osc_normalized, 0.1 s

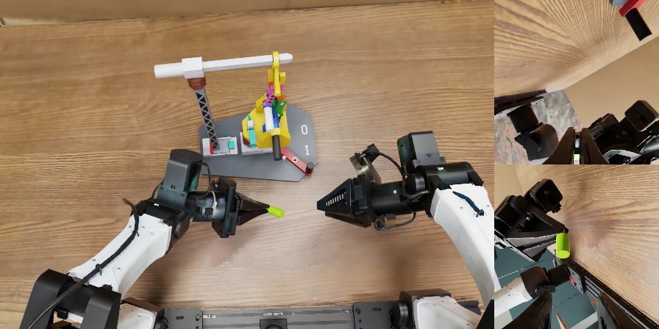R 201 -97 149, 0 87 -50, -18 -49 -85, 32. L 216 20 107, 2 -90 -44, 85 -21 48, 5. Camera 34 27 900, 33 2 -94, -4 -100 -4

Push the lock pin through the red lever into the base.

[0.004, 0.014, -0.006, 0.009, -0.005, -0.001, 0.31, -0.002, 0.002, -0.002, 0.000, 0.000, 0.000, 1.00]
